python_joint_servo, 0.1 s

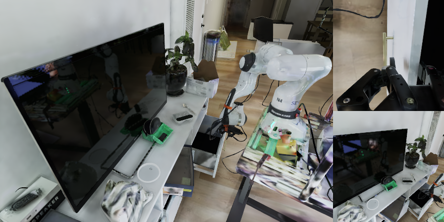R joints -53 91 8 -104 3 200 20, 296 -262 260, 12 2 -99, 97 22 12, 38. Camera 12 960 1301, 49 -67 -56, -81 -58 0
arm.servo_j([-0.930, 1.593, 0.140, -1.810, 0.061, 3.484, 0.356])
arm.gripper.move(0.038)

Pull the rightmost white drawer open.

arm.servo_j([-0.908, 1.552, 0.094, -1.872, 0.087, 3.475, 0.362])
arm.gripper.move(0.037)
